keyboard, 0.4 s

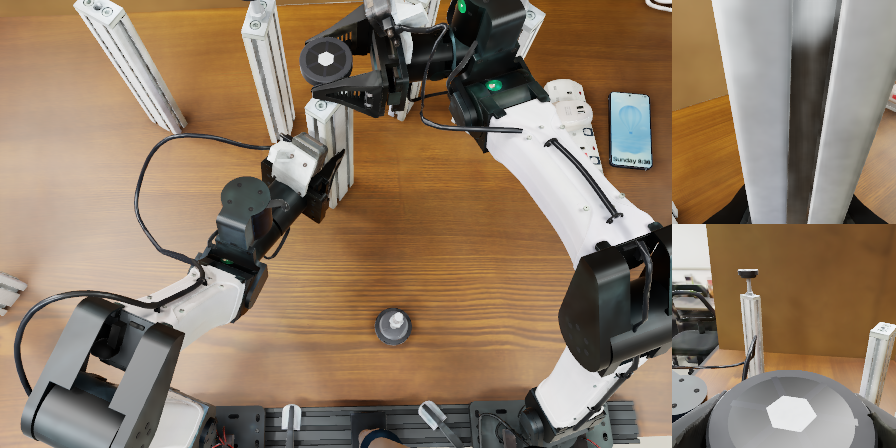R -28 541 358, -99 0 -14, -14 0 99, 56. L -21 737 350, 57 19 80, 81 -2 -58, 30. Camera 911, -2 95 31, 100 2 0

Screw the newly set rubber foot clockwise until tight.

R> d8 f1 w5 e25 x12 L> d1 r1 e1 l1 x17
